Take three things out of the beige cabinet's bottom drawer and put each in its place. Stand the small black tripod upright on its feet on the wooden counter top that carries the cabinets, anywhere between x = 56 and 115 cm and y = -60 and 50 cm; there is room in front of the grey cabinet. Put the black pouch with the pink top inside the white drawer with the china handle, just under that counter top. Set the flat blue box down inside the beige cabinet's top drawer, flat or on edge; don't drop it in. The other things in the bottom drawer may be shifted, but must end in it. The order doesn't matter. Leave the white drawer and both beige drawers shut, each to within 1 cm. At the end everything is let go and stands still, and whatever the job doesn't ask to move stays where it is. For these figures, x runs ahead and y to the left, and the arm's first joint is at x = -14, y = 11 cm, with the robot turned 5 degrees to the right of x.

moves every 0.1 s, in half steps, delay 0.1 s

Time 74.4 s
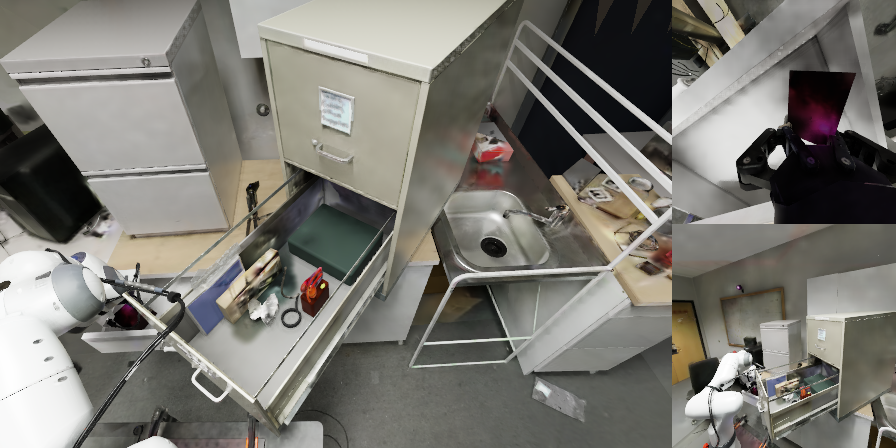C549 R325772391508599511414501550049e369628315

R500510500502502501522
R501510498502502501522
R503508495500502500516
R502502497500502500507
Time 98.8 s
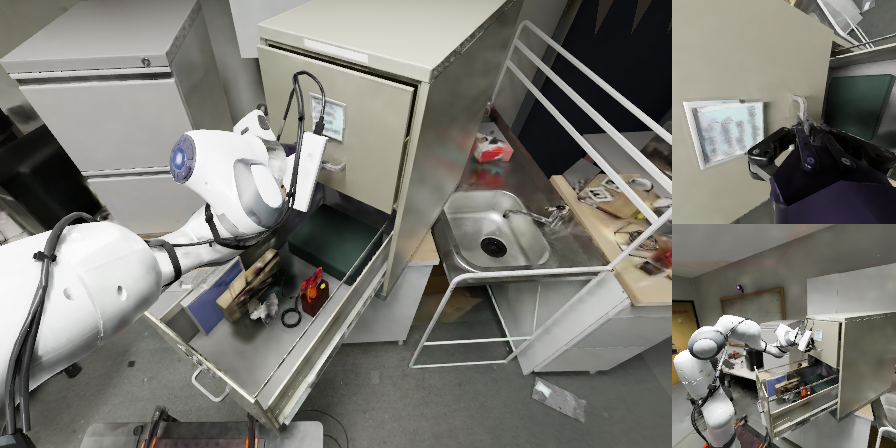C549 R490617400551555566470584454012e420567252

R418506375
R417506374
R418506372
R422506377
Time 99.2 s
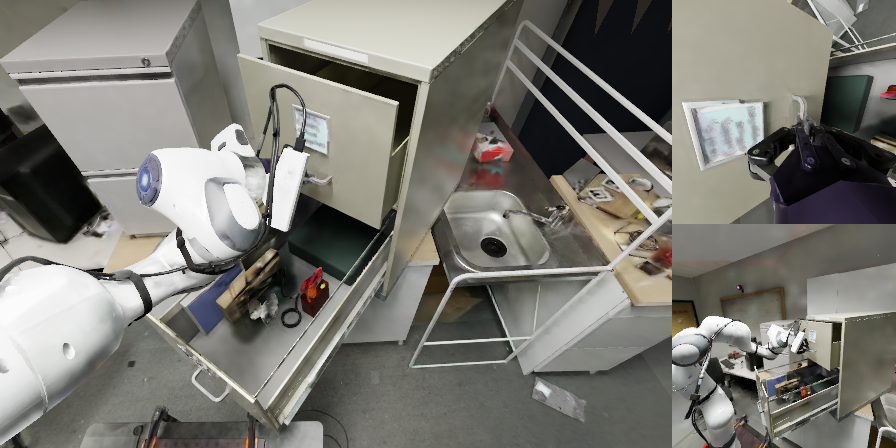C549 R482617388550555566470583453012e416567239

R420506376
R420506376
R424506381
R426506385
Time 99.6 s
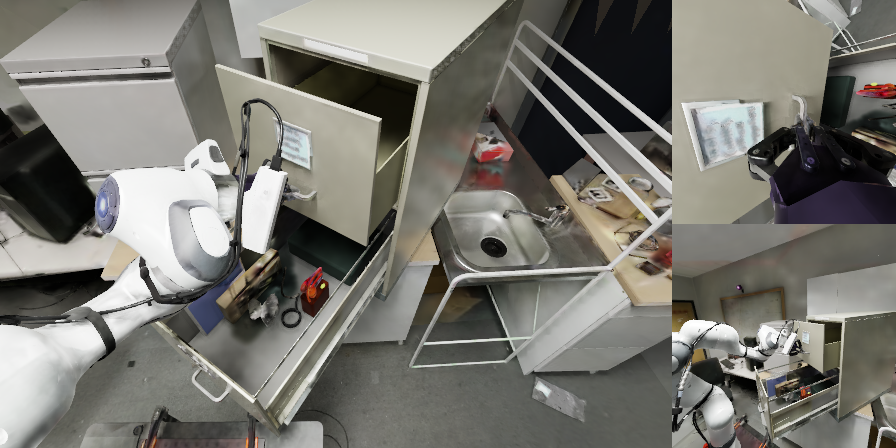C549 R474617376550556566470583453012e412570225

R433506393
R439506402
R450506419
R455506429
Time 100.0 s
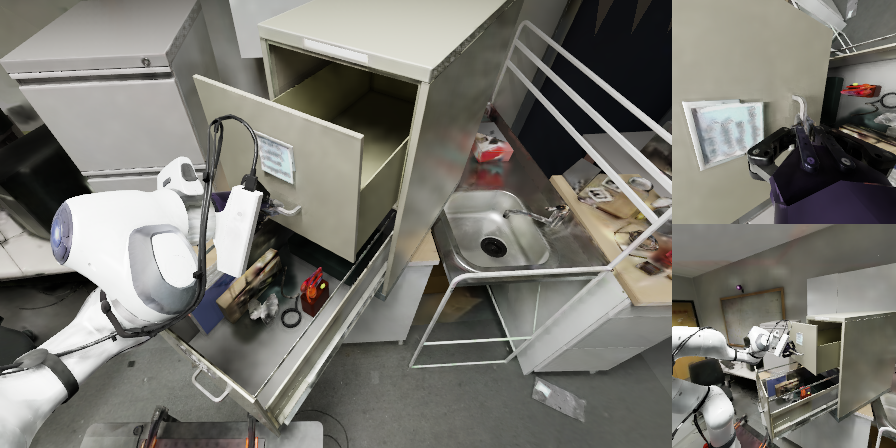C549 R467617366551555566470583453012e409576212

R461506438
R467506444
R469506447
R474506455
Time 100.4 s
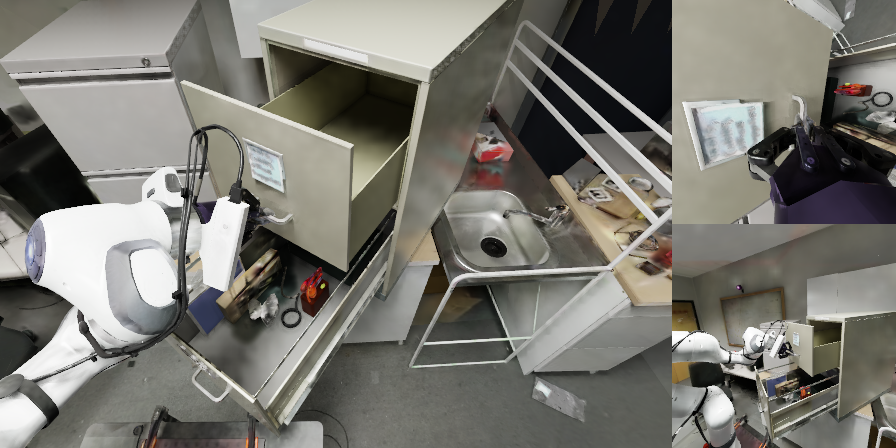C549 R464617361551555566470583453012e408579206

R476506456
R476506456
R474506455
R476506456
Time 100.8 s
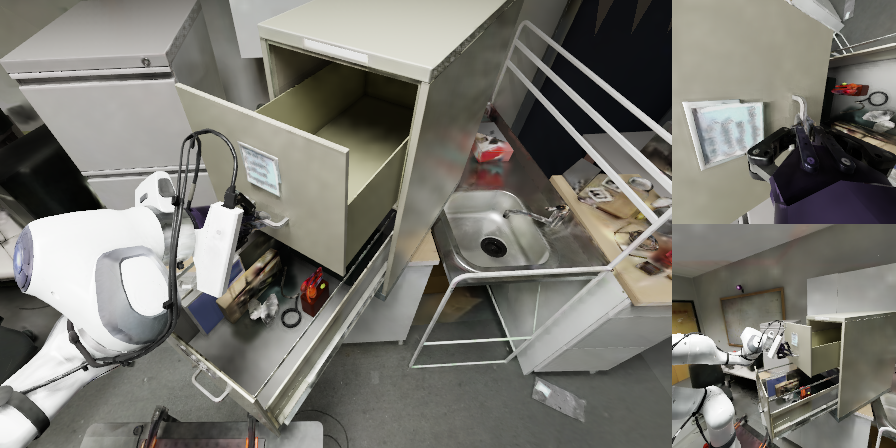C549 R463617359551555566470583454012e408581203

R478506460
R482506465
R484506469
R487506473
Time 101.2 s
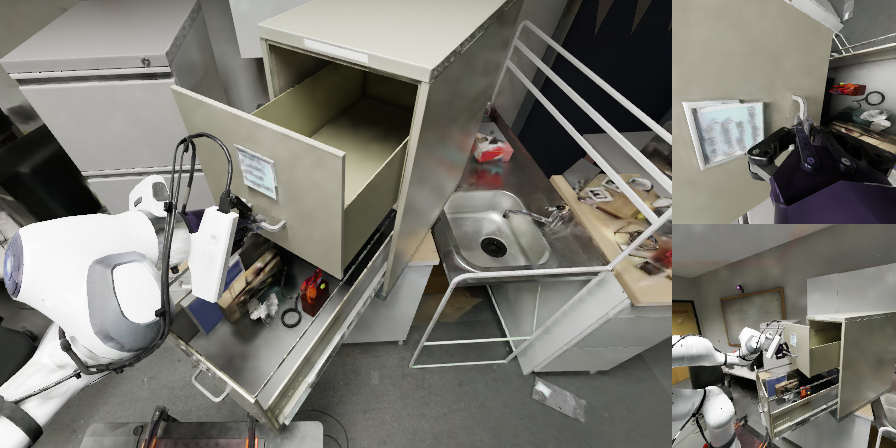C549 R461617357551555566470583454012e408583201

R487506473
R487506473
R487506473
R487506473
R490504482499502502529
R495502490499502502529
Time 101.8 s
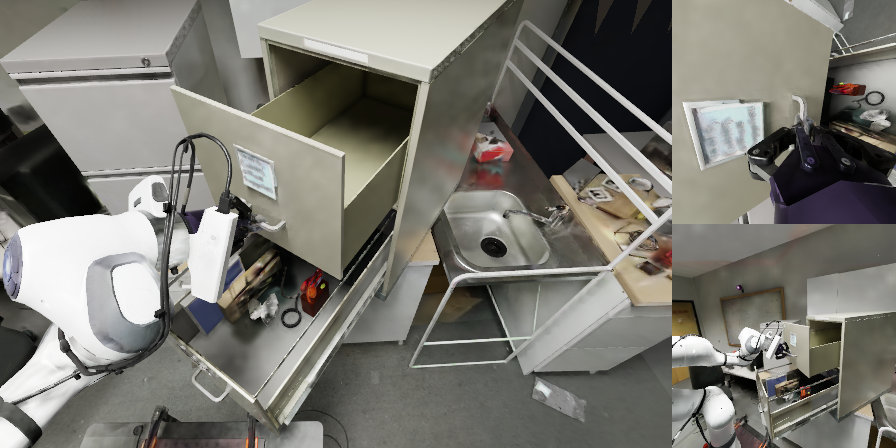C549 R461617357551555566470583454012e407583200

R497500493499502502528
R500496500499502502519
R500496500500502500511
R500496500
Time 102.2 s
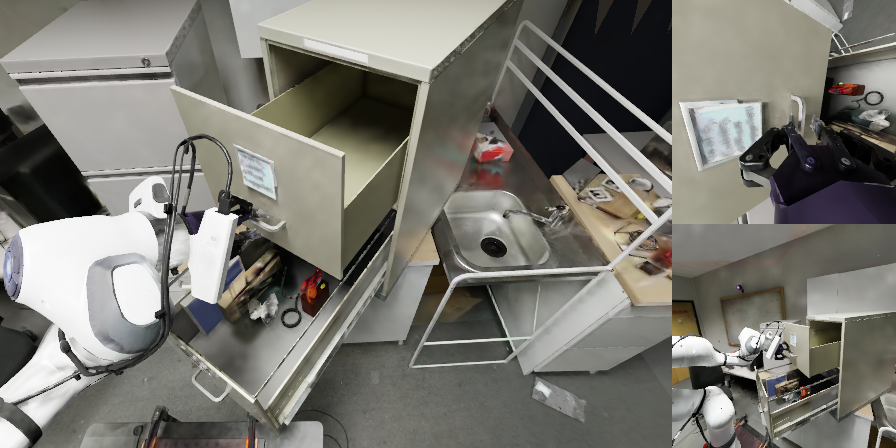C549 R461617357551555566470583453040e407583200

R483478478500502500540
R468458456500502500540
R463460450497514512540
R463468450497524524536
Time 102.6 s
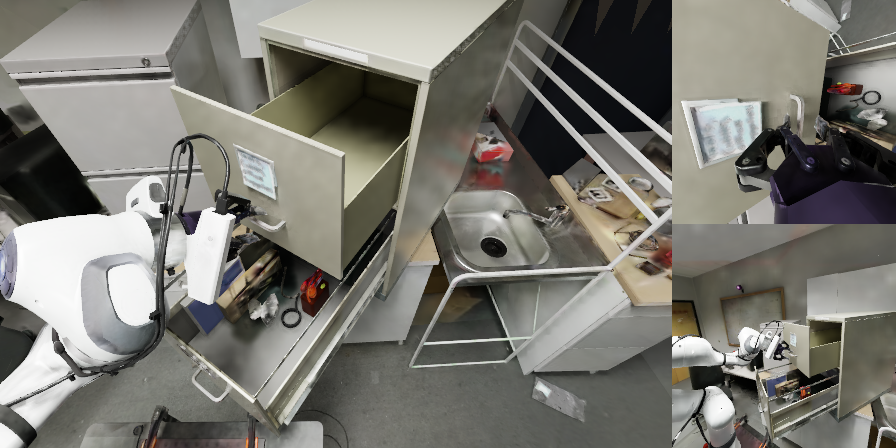C549 R460616355551557565468582453056e408584199

R471480460497532531527
R478492472496538536519
R482498479494542539510
R484500485494542539500
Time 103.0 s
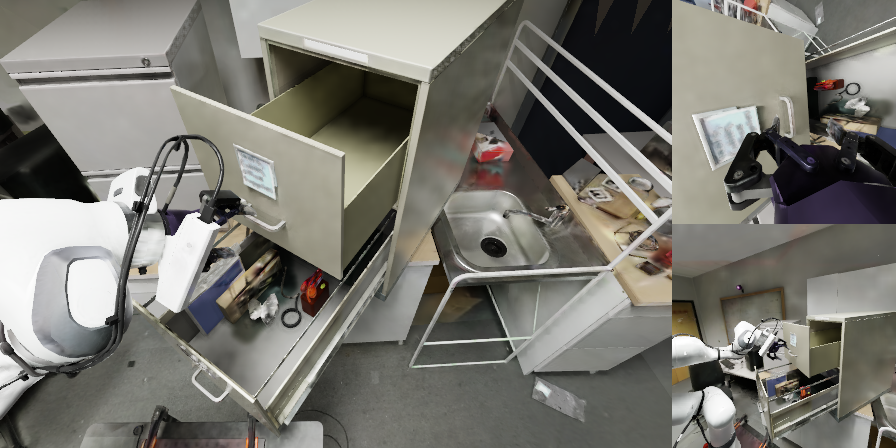C549 R456615349550565557450575457087e408587196

R483500489493544541500
R484502492493544541500
R484500492493544541500
R485500490493544541500
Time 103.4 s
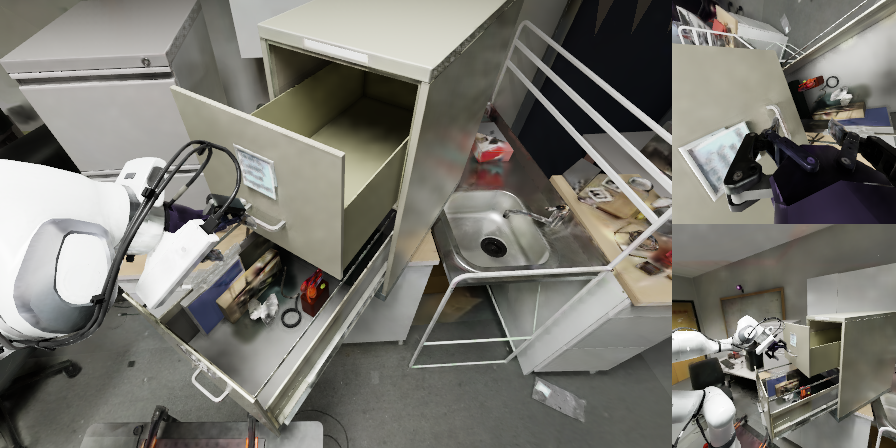C549 R454617346545577545428561467088e407584200

R485500490493544538500
R486498489493544538500
R487498487493546538500
R488498485492546540500
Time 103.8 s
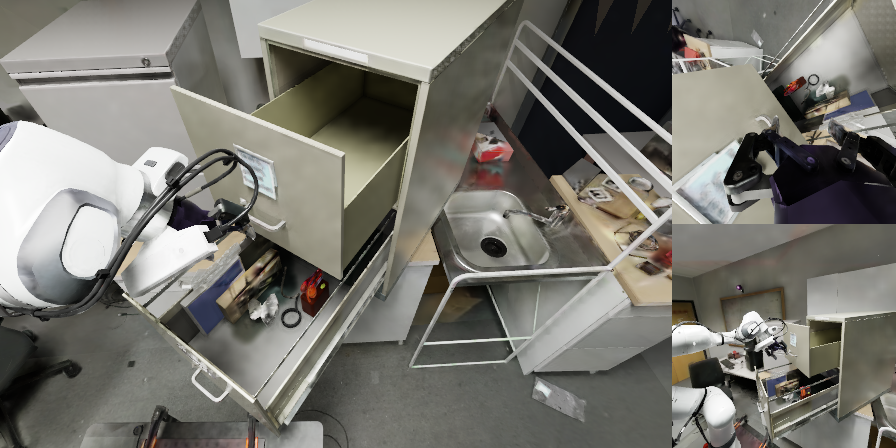C549 R451619345536587534412544481088e408580205

R489498484492546540500
R491498485492544540500
R491498485492544540500
R491498485492544540500
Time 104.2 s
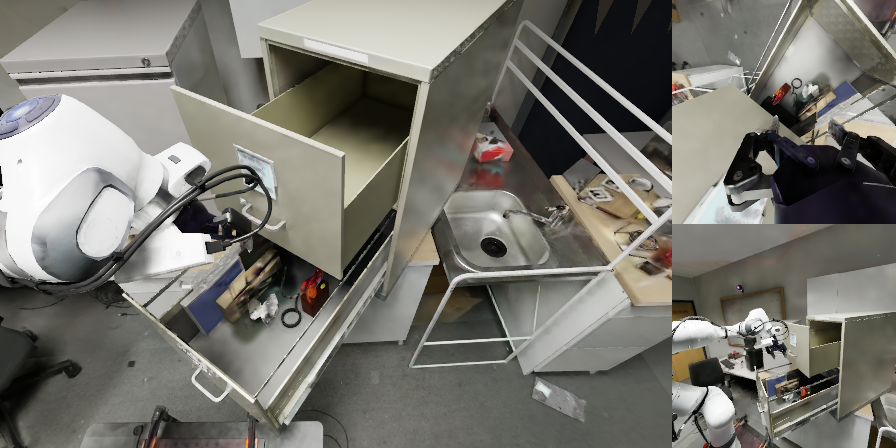C549 R449621343524594525403525498088e408577210

R489498484492544540500
R489498484492544540500
R487496483490544541500
R487496483490544541500
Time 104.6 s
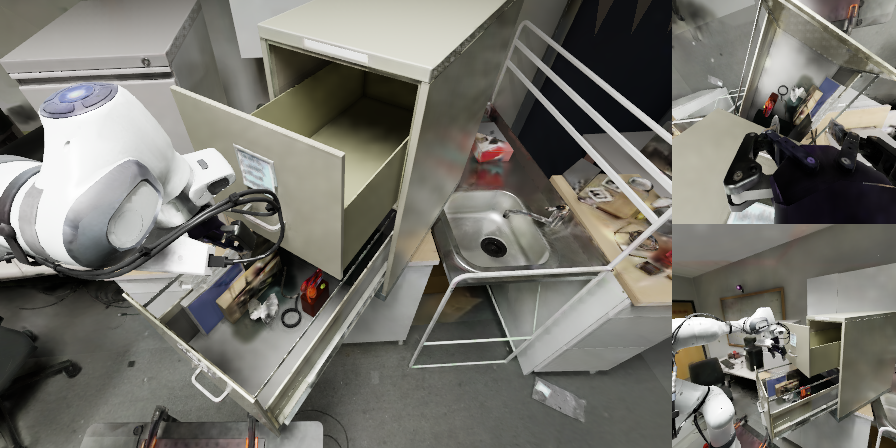C549 R447623341509598519402505518088e408575214

R487496483490544541500
R487496483490544541500
R485504483490544541500
R483512482489544540500
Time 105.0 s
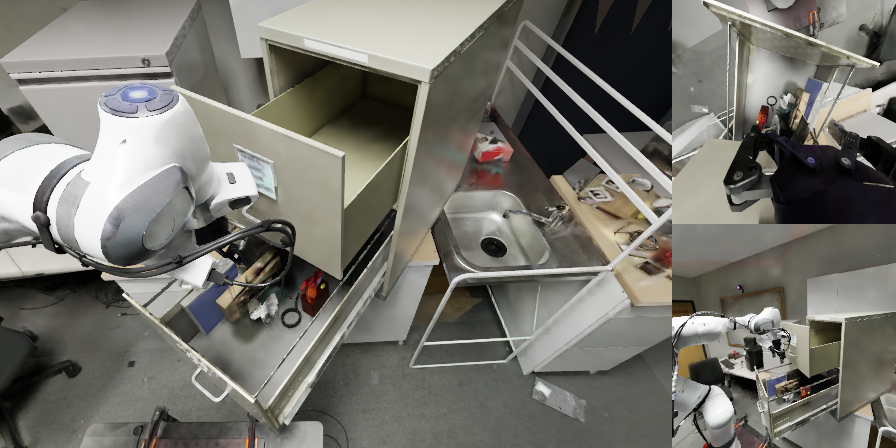C549 R445625339491598516408486537088e409573217

R481536485495532535500
R479560489500520531500
R477566488502512523500
R478578493507508519500
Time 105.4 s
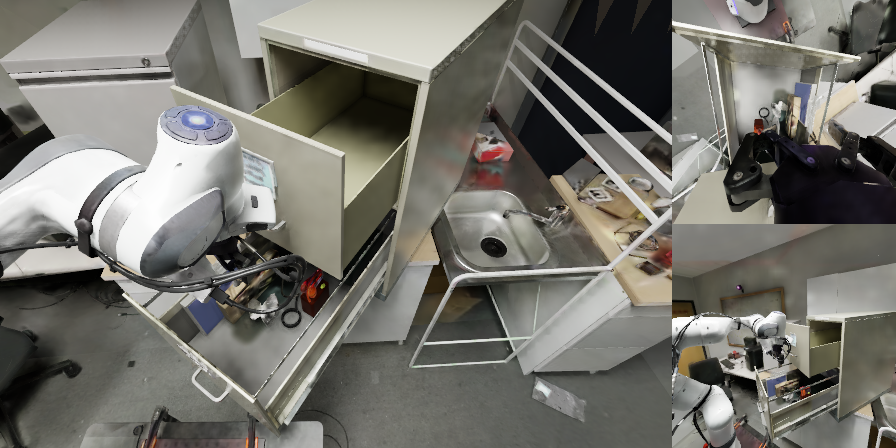C549 R443630338476596515418472550088e410572219

R476584497511506516500
R474590496514502516500
R477570492511502512500
R474570493513500513500
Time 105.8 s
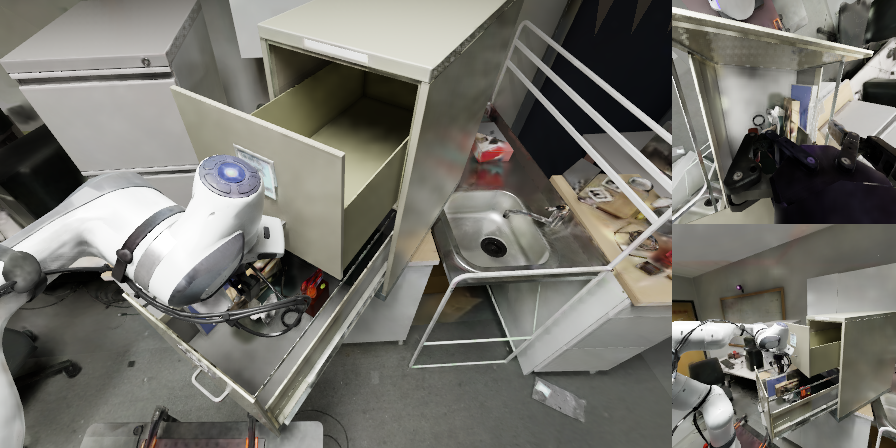C549 R441644339469593518422464552088e411573218

R472572496515500514500
R471572498515500514500
R465574504515500514500
R460572510515498514500
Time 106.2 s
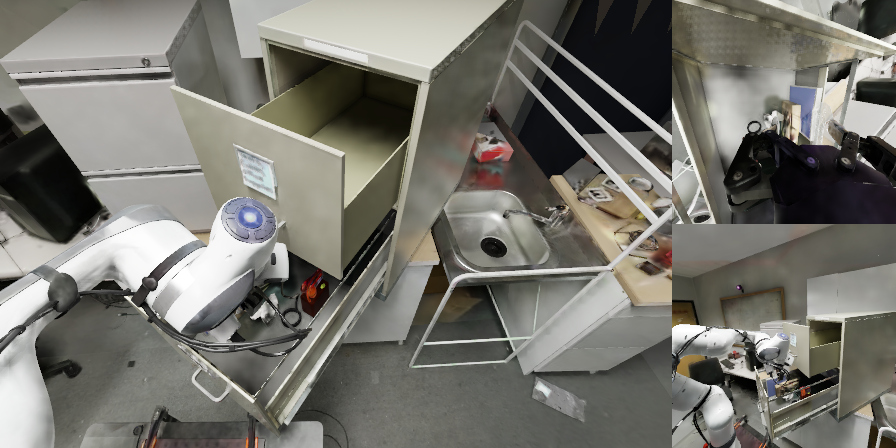C549 R438655339463590523426457551088e412573218

R457566520515498514500
R456564524512498515500
R455560530512498515500
R454560535512498515500
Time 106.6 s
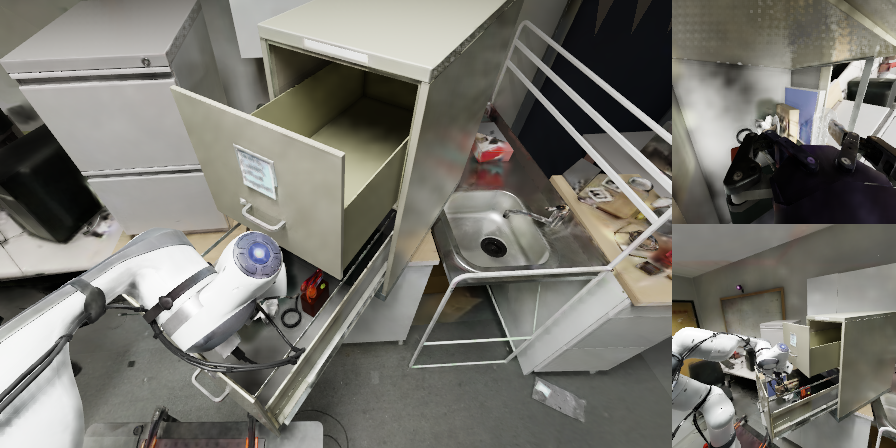C549 R433665341457586528429449548088e415572219

R455556538510498514500
R456554536509498513500
R468536527506498509500
R471528524506498506500
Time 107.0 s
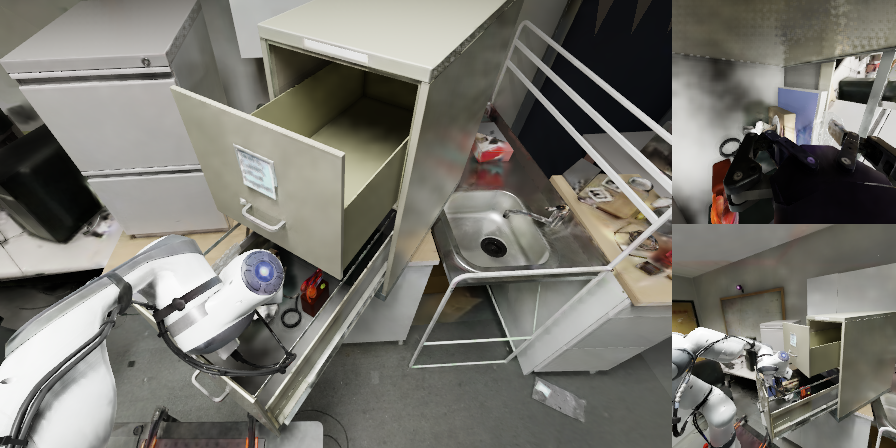C549 R427674346451581532433442546088e419571224

R472522522506500506500
R467518522508500505500
R468518520507498504500
R470516517505498503500
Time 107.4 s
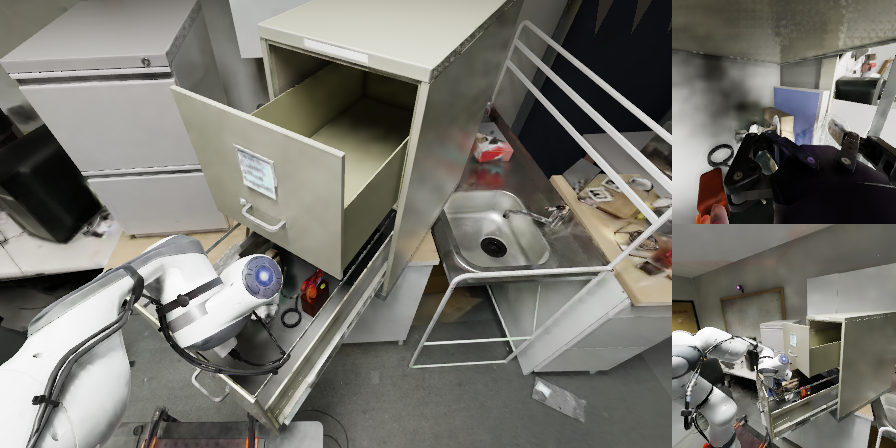C549 R424678349449579533435439545088e421569229

R478510512
R481508512505498503500
R482506510
R481508512505498503500
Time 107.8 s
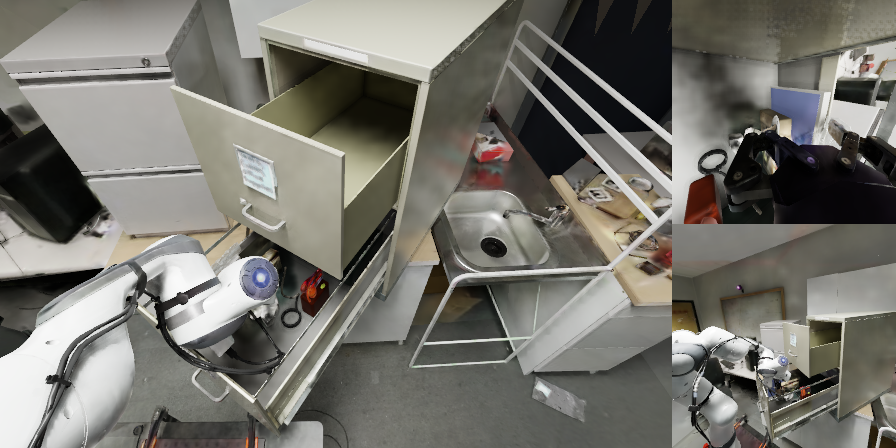C549 R421680351448578534435438544088e422569232

R479508510
R479508510
R483506508
R487502506
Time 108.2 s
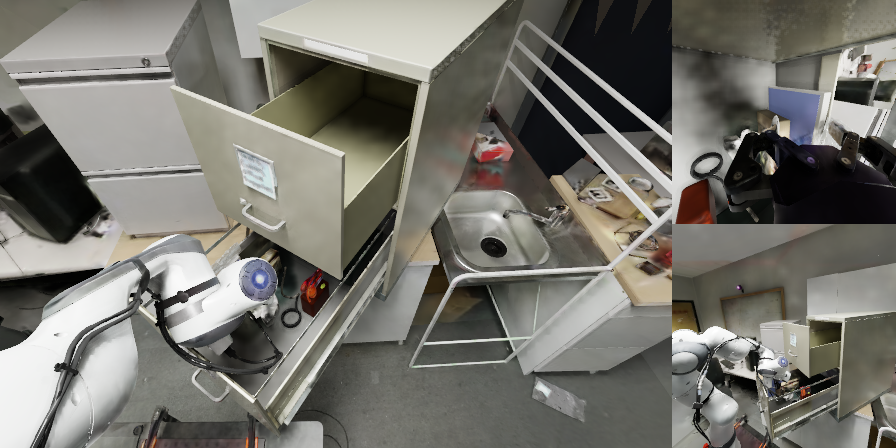C549 R419681352447578534436437543088e423569233

R491500504
R491498504
R491496504
R491496504
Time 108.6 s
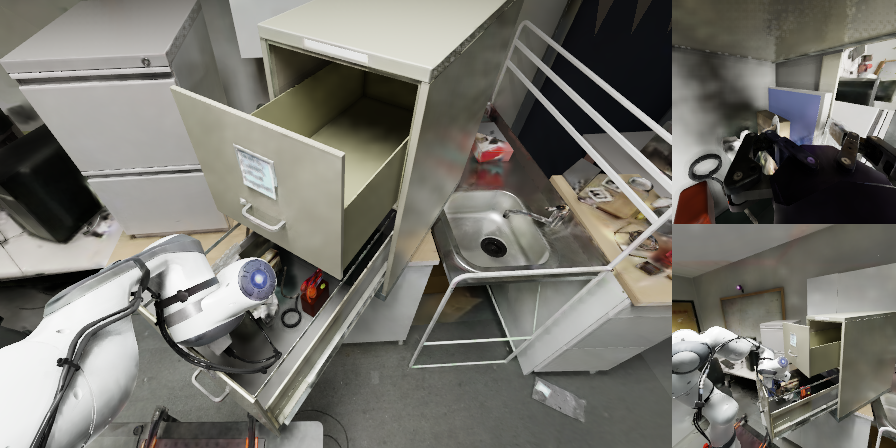C549 R419681352447578534435437543088e423568234

R492498502
R494498501
hold
hold
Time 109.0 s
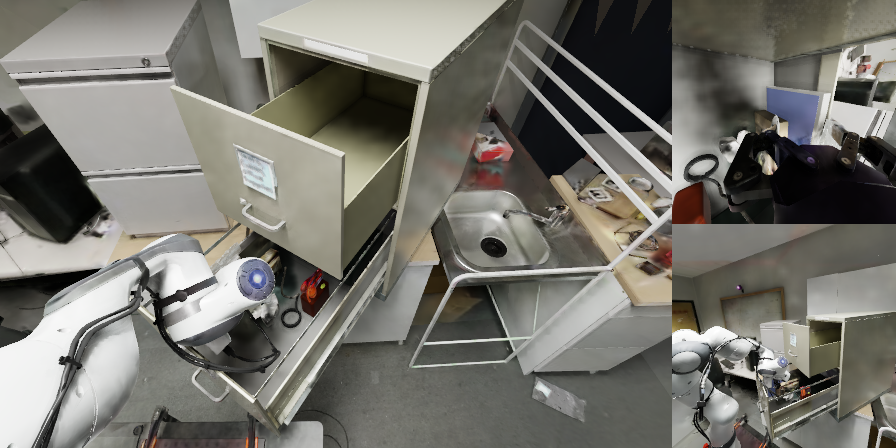C549 R418681353447577535435437542088e423569234

hold
hold
hold
hold
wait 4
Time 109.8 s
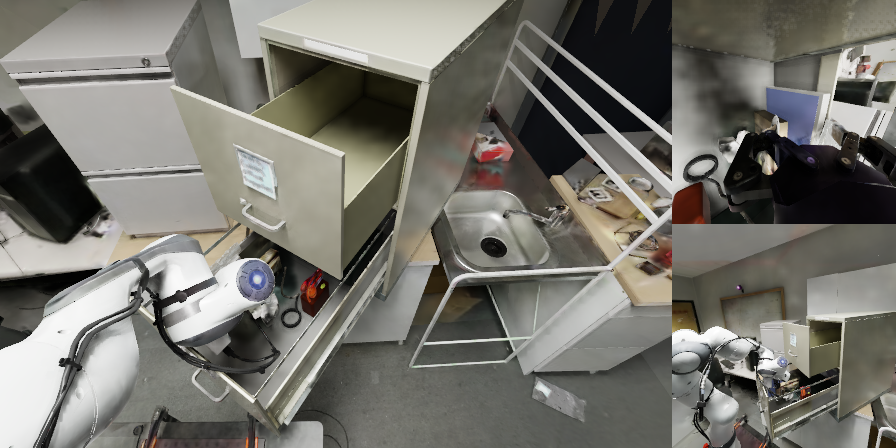C549 R418681353447577535435436542088e423569234

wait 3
R501504498
R500510496
R500514496
R502516497
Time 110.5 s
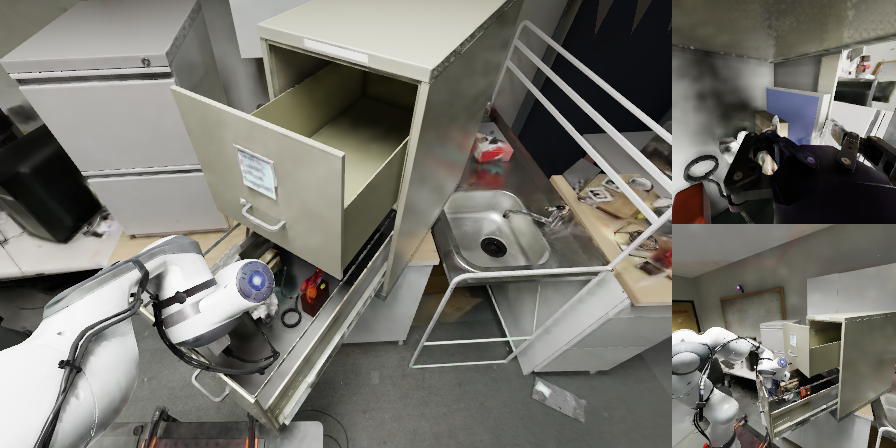C549 R418682352447577535436436542088e423569234

R505516496
R507516497
R512514496497500498500
R515512495
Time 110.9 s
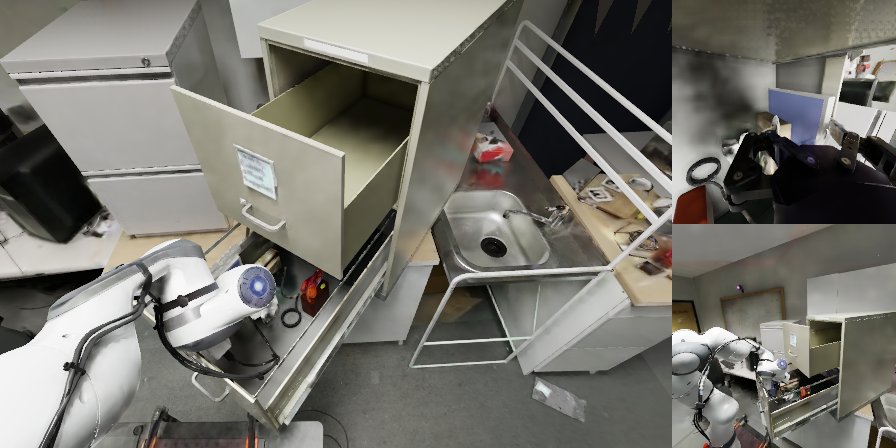C549 R418683351447577535436436542088e424569234

R516510494
R521510490496500495500
R524512489494500494500
R526514486494498491500
R525518487492498490500
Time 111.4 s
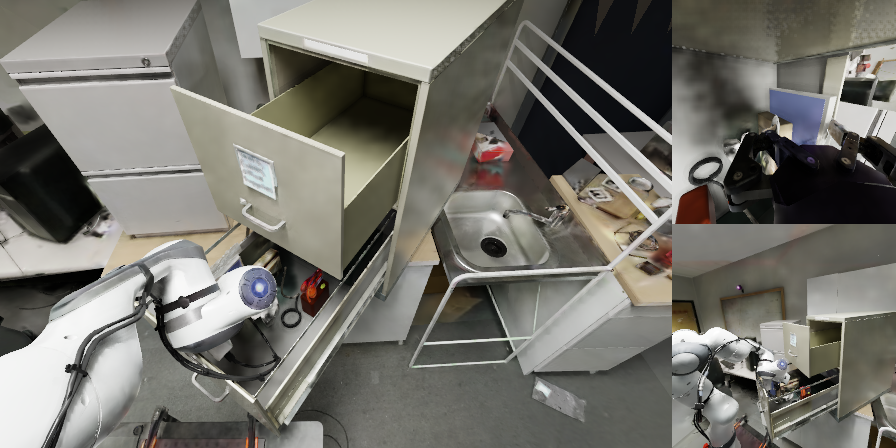C549 R419683351447577536436436542088e424569233

R523520486490500489500
R520524487489500488500
R519528488487502487500
R519528488487502487500
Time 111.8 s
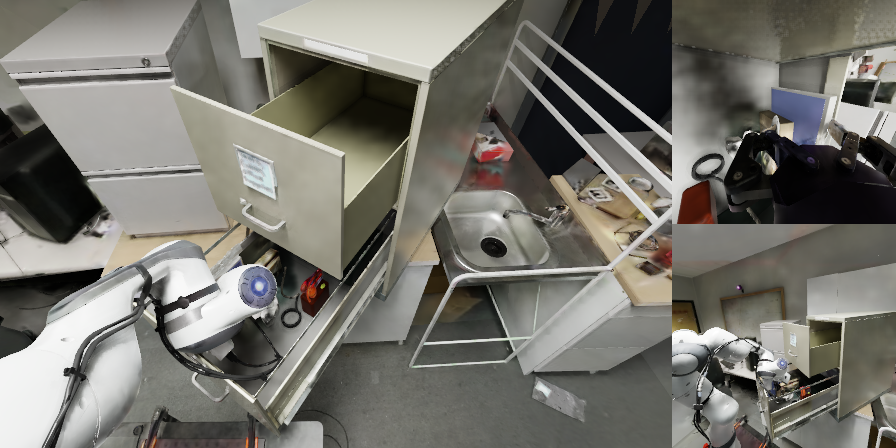C549 R420683351448578535434437542088e424569233

R518528490489502488500
R519528488489502488500
R519528488489502491500
R520528487489502491500
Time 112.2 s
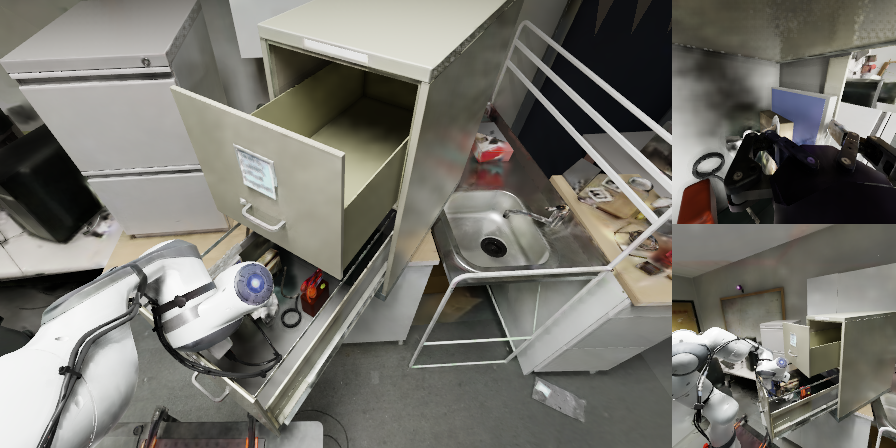C549 R420683351449579534433439542088e423569233

R520528487489502491500
R520528487489502491500
R520528487489502491500
R523526486490502494500
R524524484492502495500
R528522482493502496500
R529520480494502498500
R528520482494500498500
R525520483494500498500
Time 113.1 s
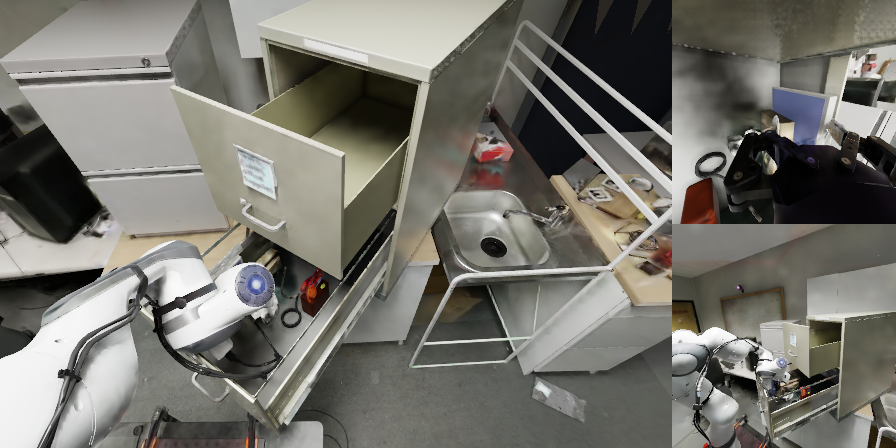C549 R420683350449579535434438543088e423569232

R521522485493498496500
R519524486492498495500
R515526488489498491500
R511528490488498490500
R511528490488498490500
R511528490488498490500
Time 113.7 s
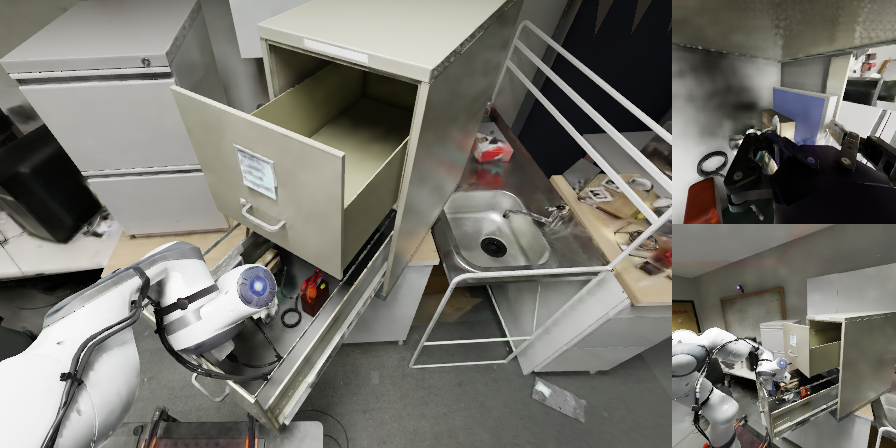C549 R421683350449579535434438543088e423569232

R511528490489500491500
R512530489489500491500
R512530489488500493500
R512530489488500493500
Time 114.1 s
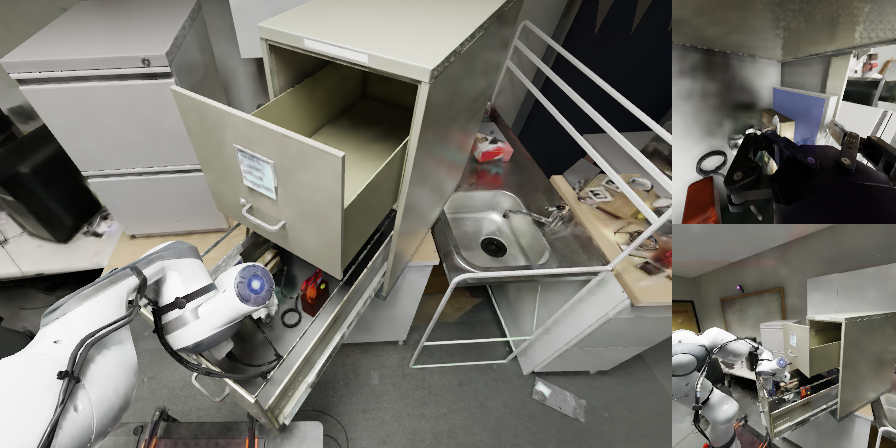C549 R421683351450579535433439543088e423569232

R512530489488500493500
R512530489488500493500
R508520491490500496500
R503512495494500498500
R499504497496500502500
R494496501497500505500
R489494502498500506500
R484492506499500509500
R481492507498498506500
R480494509498496506500
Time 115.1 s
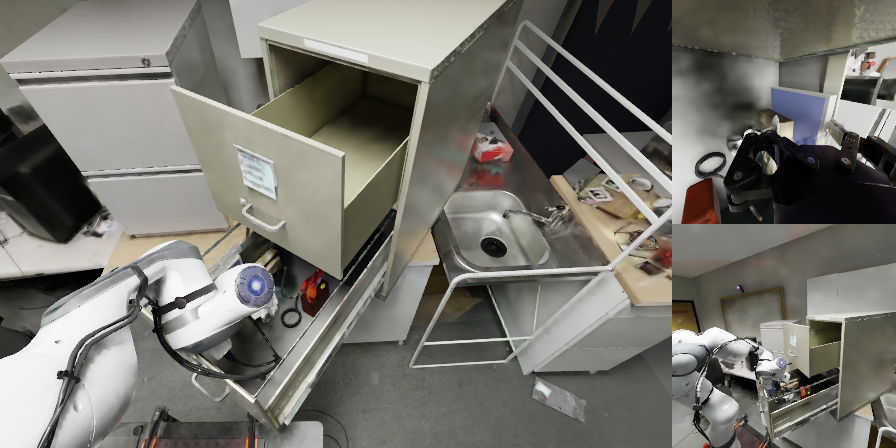C549 R420682351449578536435438543088e423569232

R484500506
R490504505
R495510504
R499516502
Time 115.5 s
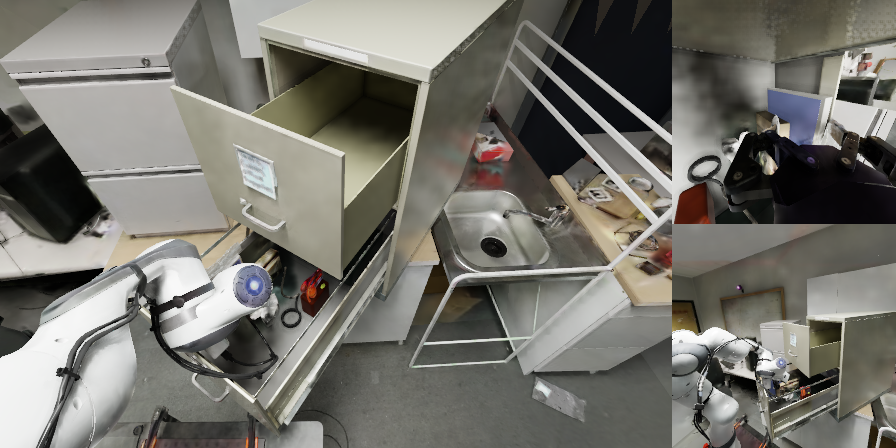C549 R418682352448577536436436543088e424569232

R502520501
R502522501
R502520501
R501514503
